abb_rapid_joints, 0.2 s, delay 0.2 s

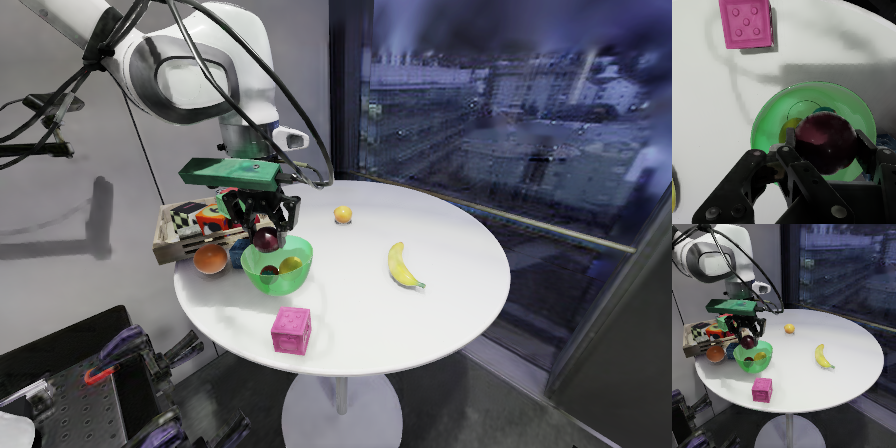R joints 2 -7 -5 -145 1 139 -36, 449 -22 135, 0 1 -100, -55 83 1, 54. Camera 259 -417 400, 60 64 -48, 73 -69 -1
MoveAbsJ [2.0,-7.4,-5.5,-145.1,1.0,138.6,-36.3], vmax, fine, tool0;
g_MoveTo 54.5;

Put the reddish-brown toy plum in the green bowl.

MoveAbsJ [2.1,-1.4,-5.4,-146.3,2.0,145.8,-37.1], vmax, fine, tool0;
g_MoveTo 14.4;
